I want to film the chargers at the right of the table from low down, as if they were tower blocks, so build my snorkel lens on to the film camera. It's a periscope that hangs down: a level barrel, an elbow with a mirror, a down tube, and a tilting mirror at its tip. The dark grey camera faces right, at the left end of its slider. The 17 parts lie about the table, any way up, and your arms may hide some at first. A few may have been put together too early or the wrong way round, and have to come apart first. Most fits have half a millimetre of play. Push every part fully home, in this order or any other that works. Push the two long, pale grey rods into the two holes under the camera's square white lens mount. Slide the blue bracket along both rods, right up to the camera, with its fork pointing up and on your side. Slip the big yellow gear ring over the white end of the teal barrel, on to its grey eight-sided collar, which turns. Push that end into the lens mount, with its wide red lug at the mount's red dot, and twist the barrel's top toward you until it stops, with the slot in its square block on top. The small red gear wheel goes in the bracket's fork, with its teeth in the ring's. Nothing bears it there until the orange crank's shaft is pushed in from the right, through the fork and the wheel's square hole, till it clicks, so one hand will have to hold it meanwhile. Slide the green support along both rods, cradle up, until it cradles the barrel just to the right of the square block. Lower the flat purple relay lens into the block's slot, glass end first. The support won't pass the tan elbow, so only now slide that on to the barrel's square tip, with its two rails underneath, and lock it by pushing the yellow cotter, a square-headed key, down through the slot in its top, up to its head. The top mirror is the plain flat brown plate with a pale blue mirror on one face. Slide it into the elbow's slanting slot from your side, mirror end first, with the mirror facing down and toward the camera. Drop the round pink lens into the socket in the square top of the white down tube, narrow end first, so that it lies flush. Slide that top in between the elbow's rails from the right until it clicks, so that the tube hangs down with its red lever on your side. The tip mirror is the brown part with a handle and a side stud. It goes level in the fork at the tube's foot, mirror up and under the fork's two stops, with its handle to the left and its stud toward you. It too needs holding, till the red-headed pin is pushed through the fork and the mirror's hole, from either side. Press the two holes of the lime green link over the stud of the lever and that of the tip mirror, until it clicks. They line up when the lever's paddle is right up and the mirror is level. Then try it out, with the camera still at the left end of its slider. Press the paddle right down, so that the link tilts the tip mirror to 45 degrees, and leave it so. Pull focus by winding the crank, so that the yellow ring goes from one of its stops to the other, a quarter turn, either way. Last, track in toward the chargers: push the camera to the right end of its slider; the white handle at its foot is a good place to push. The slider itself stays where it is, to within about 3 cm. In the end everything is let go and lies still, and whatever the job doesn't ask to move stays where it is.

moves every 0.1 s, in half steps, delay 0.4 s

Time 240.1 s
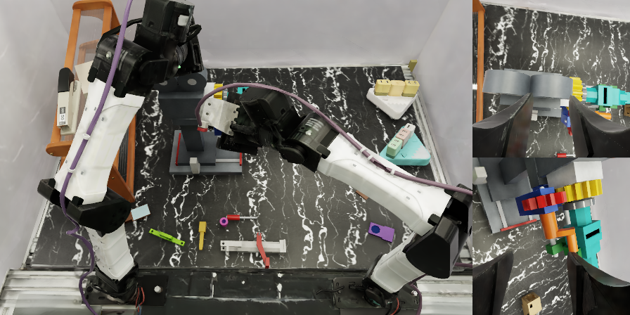C559 R496663372444556562525441577059 L468632391499551586599489508037

R616544495478534484500
R615544489476536487500
R633556485469544491500
R655562482463554494500
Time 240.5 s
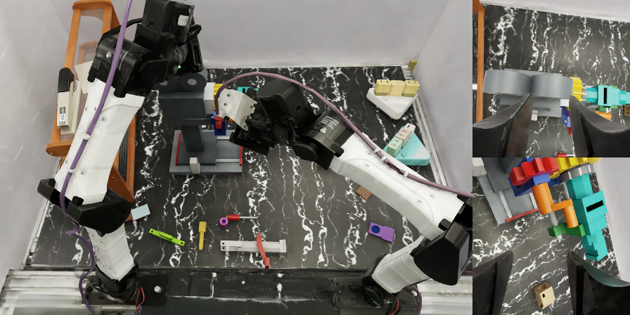C559 R505665373448558562538451578059 L468632391499551586599489508037

R639552484469548491500
R634552477467548494500
R629556469465548496500
R643568464459554497500
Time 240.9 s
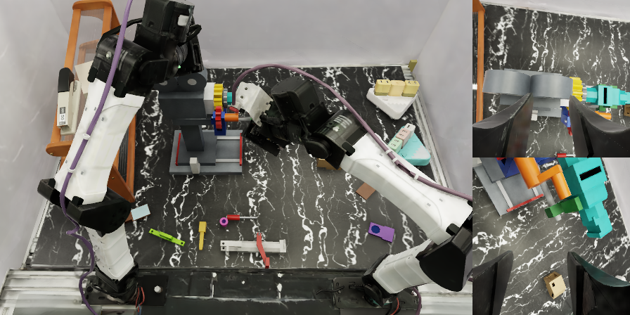C559 R513667373451561563549459577059 L468632391499551586599489508037

R629558469467548492500
R624556462467548494500
R622558458465550496500
R634566453460556499500
